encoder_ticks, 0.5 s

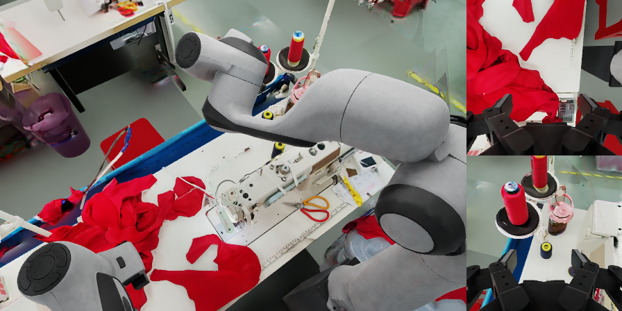R joints -4 6 14 -105 -44 107 57, 615 -300 383, 15 -63 -76, -97 -24 0, 70. L joints 1 -40 0 -154 0 113 45, 324 265 297, -3 1 -100, -100 0 3, 85. Camera 143 91 1037, 40 -28 -88, -57 -82 0
2004,2118,2213,856,1547,3269,2694,70,2060,1591,2044,290,2052,3328,2561,85

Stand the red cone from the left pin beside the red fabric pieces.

1998,2201,2180,895,1382,3336,2717,70,2060,1591,2044,290,2052,3328,2561,85
